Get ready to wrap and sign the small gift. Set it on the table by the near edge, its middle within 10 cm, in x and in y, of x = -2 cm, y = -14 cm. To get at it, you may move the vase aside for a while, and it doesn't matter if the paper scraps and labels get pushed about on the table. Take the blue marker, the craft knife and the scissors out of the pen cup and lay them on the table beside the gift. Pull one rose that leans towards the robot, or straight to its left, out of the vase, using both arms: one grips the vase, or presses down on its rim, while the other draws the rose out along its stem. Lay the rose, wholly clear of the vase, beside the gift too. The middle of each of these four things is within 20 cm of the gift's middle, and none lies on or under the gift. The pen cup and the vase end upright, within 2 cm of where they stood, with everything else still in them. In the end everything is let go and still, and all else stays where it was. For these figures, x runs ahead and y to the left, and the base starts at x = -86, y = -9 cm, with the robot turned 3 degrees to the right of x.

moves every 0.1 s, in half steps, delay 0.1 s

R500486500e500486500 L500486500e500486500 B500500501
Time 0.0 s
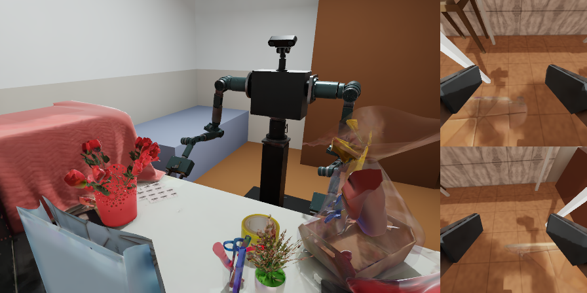C520 R431675581461564433415502552080e500635705 L611678479463565434413500549080e685635599 E500532

R500466496e501472497 L499476503e502472499
R500458496e501468497 L499468503e502468499
R500460496e501462497 L499468503e503462501
R500458496e501460497 L499466503e503460501
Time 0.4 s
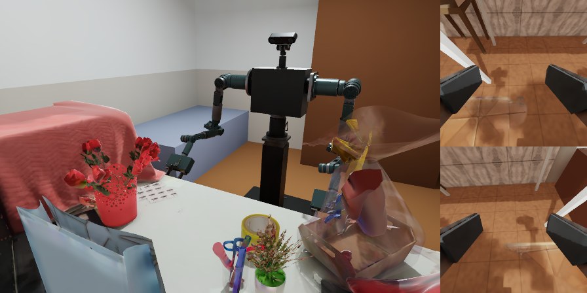C520 R431670581461564434414502552080e500631705 L611673479463565434413500549080e685631599 E500532

R500458496e501464497 L498468504e502464499
R500458496e501464497 L499468503e503464501
R498458497e501464497 L499468503e503464501
R498458497e501464497 L499468503e503464501
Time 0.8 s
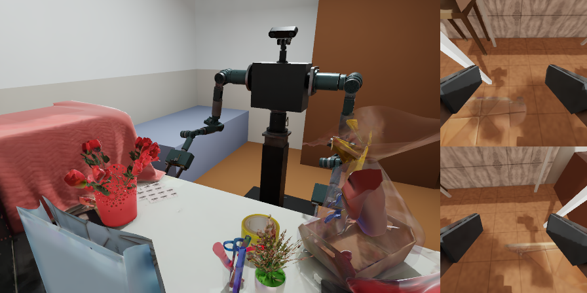C520 R431663581461564434415502552080e500624705 L611666479463565434413500549080e685624599 E500532

R500458496e501464497 L499468503e503464501
R500458496e501464497 L499468503e503464501
R500458496e501464497 L499468503e503464501
R500458496e501464497 L499468503e503464501
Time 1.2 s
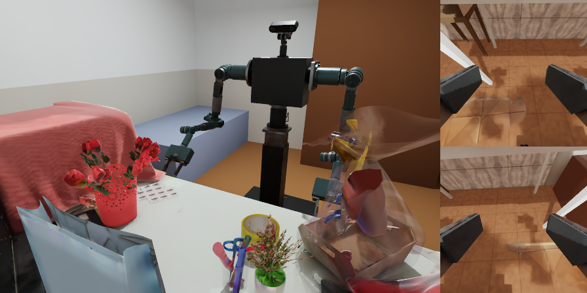C520 R431656581461564434415502552080e500617705 L611659479463565434413500549080e685617599 E500532

R500458496e501464497 L499466503e500464500
R500458496e501466497 L499466503e501464502
R500462496e499466498 L498466501e502464499
R501464497e499464498 L500466500e502464499
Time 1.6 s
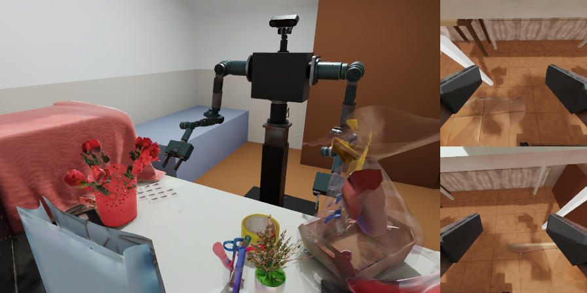C520 R431649581461564434415502552080e500610705 L611652479463565434413500549080e685610599 E500532

R499462498e500464500 L501466502e501464502
R499462498e502464499 L499466503e501464502
R499462498e502466499 L499468503e502464499
R500462500e500464500 L499468503e502464499
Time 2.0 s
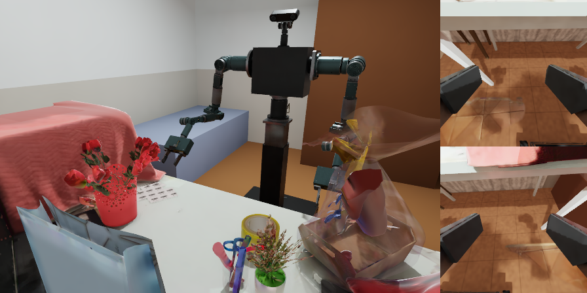C520 R431642581461564434415502552080e500603705 L611645479463565434413500549080e685603599 E500532

R502462499e500464500 L501466502e502464499
R499462498e500464500 L501466502e500464500
R499462498e499464498 L498466501e500464500
R499462498e500464500 L498466501e502464499
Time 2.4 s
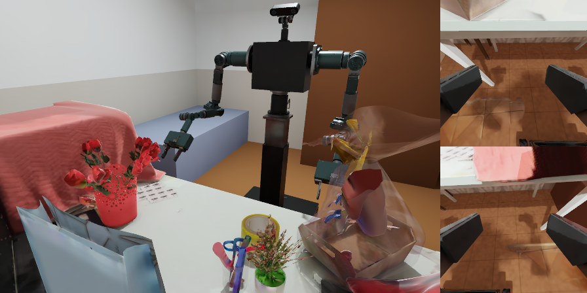C520 R431635581461564434415502552080e500596705 L611638479463565434413500549080e685596599 E500532

R501462497e500466500 L499466503e502464499
R499462498e502466499 L499466503e500466500
R499462498e502464499 L498468501e500464500
R501462497e500464500 L500468500e502464499
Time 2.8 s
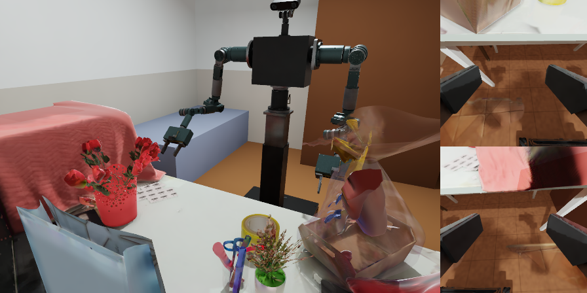C520 R431628581461564434415502552080e500589705 L611631479463565434413500549080e685589599 E500532

R502462499e500464500 L501466502e503464501
R500462500e500464500 L499466503e501464502
R499462498e500464500 L499466503e500464500
R499462498e499464498 L499466503e502464499
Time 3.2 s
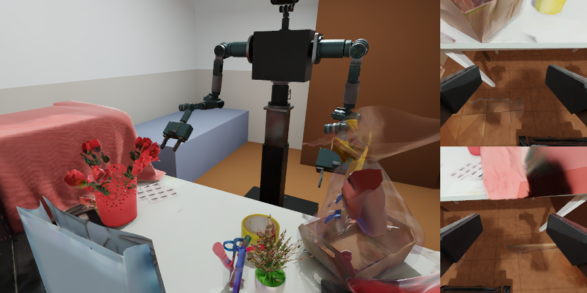C520 R431621581461564434415502552080e500582705 L611624479463566434413500549080e685582599 E500532

R501462497e502464499 L499466503e502464499
R501462497e501466497 L498466501e502464499
R499462498e500464500 L498466501e500464500
R499462498e500464500 L501466502e500464500
